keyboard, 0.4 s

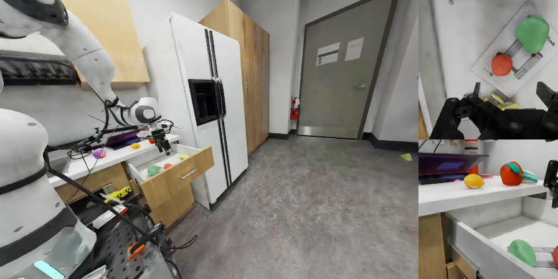R -333 280 691, 0 100 4, -74 -3 67, 89. Camera 452, -5 31 95, 99 15 0

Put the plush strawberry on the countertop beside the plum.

> f1
